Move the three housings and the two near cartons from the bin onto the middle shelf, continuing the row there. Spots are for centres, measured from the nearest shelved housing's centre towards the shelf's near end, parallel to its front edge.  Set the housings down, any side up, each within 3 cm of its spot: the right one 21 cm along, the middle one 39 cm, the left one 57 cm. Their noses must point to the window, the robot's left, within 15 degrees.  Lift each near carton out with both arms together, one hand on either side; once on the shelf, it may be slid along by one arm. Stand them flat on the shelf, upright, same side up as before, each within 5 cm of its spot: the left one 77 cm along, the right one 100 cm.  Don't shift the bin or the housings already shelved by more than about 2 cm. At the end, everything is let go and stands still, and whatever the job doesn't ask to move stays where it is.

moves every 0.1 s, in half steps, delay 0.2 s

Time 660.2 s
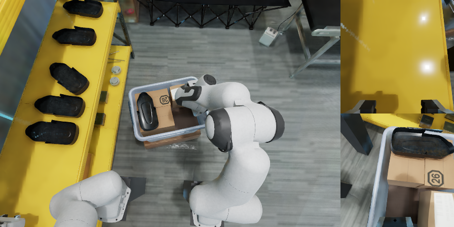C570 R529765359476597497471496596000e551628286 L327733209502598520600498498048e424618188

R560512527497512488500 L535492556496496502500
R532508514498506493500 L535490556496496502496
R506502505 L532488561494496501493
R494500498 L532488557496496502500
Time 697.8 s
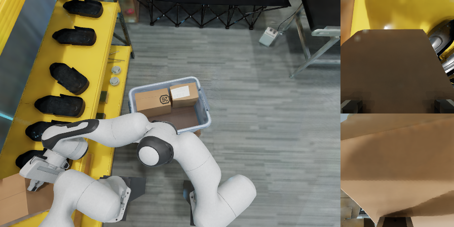C570 R357708232457489410507599484000e489667280 L292706213561575526467494594070e374651180

R471532478493518500500 L489550514496518505500
R470544470492518501500 L488558513495520506500
R475554474500514503500 L494564518494518501500
R474546488508512503500 L498560513497514500500
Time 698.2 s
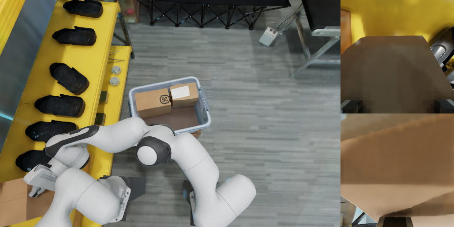C570 R354719225448484416506597479000e487673279 L287715217558580515481495598070e369655183

R477536488512512501500 L501556508497512500500
R483530490508508503500 L508548503496508499500
R484524498506506502500 L512538504497506498500
R486520502503504502500 L512534504498504496500
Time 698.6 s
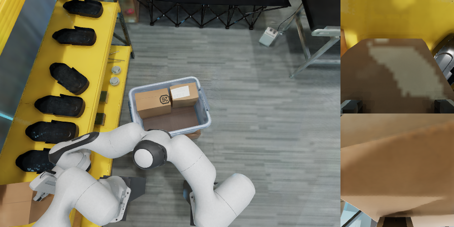C570 R351729222444489418503599484000e484679276 L284726219556582511488496599070e366659184

R486514499503504502500 L513532502498504496500e496500505
R487504500 L514520501496504495500e498496506
R488502503 L516514502496502495500
R489502504 L516514502498502493500
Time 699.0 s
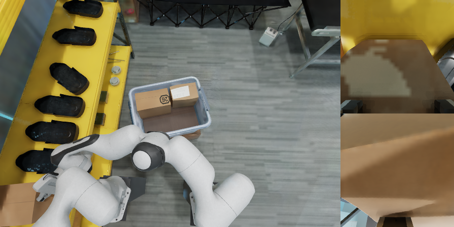C570 R351734222443490418503599486000e483682275 L284731219555583510489495599070e365660184

R489506502 L517520500498502493500
R489506502 L516522502499502494500
R489510502503504500500 L516520502496502495500
R490512500 L517520500498502493500
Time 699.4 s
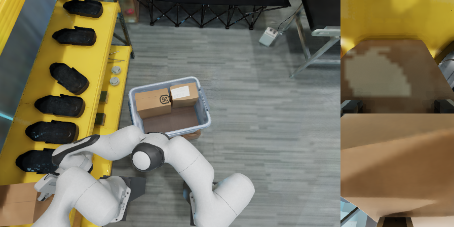C570 R351735222443489418502599486000e483683275 L283733220555583510489495599070e365660184

R491510498 L519516502498504493500
R490506497 L519510502499504494500
R491506498 L518506499498502493500
R491506498 L518506499498502493500
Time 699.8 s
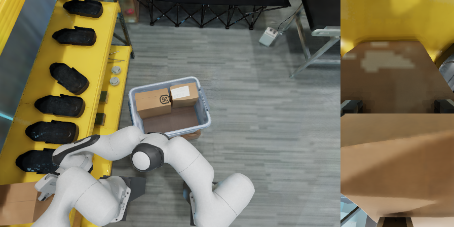C570 R350736222443490419502599486000e483683275 L283735220555583510490495599070e364661185

R491504498 L520506500498502493500
R491504498 L520506500498502493500
R491504498 L520506500498502493500
R491504498 L520506500498502493500
R510504507 L498506499498502493500
R525504516 L475504496498504493500
R540496540502502501520 L478478499499502494500
R544482558500500503520 L490450503
R539478562500500500516 L510436500
